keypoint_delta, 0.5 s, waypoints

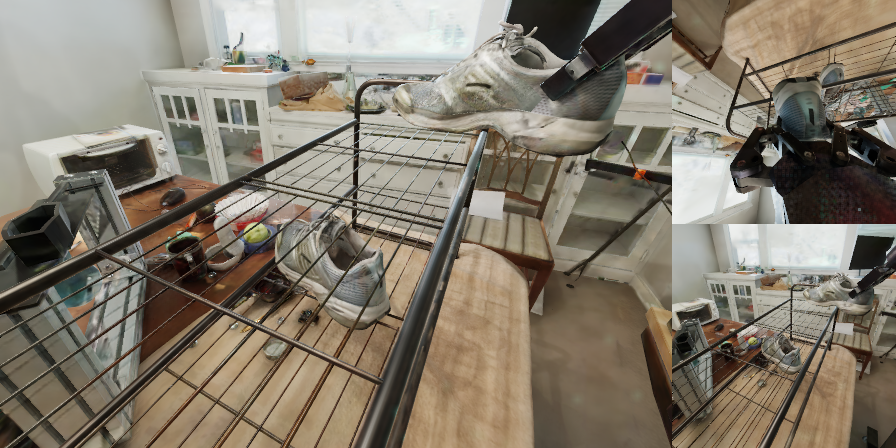R 241 41 350, -43 76 49, -74 1 -67, 70. Camera 483, 0 52 86, 100 1 0

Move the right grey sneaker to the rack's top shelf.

R445523577443499460516500498
